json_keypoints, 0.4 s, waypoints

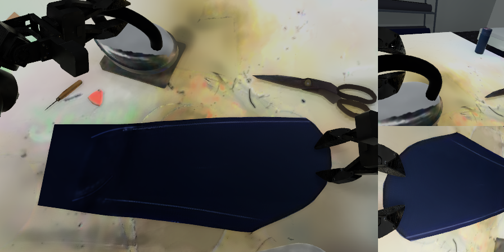R 380 -161 10, 2 65 -76, 100 -1 1, 51. L 653 246 190, 59 -62 -52, -50 23 -84, 28. Camera 157 -3 849, 34 14 -93, 4 -99 -14
{"right": {"points": [377.7, -238.6, 100.8, 344.3, -160.2, 9.2, 415.4, -161.2, 9.9]}, "left": {"points": [582.4, 320.2, 252.9, 640.8, 251.4, 170.2, 665.0, 240.4, 210.6]}}

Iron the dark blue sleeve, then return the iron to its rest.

{"right": {"points": [377.2, -239.9, 97.3, 344.0, -161.9, 5.4, 413.9, -163.4, 5.5]}, "left": {"points": [584.5, 318.9, 273.2, 652.7, 244.3, 207.8, 661.9, 240.2, 225.1]}}
